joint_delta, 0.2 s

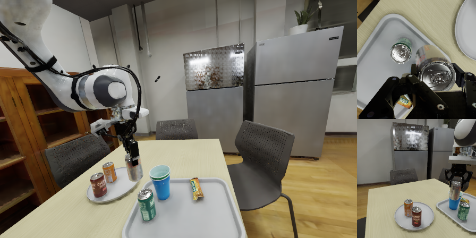R joints 4 3 0 -142 -1 145 40, 473 31 222, 0 0 -100, 61 79 0, 59. Camera 87 -302 482, 92 30 -24, 29 -95 -10

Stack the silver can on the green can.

R500499500500500500500460
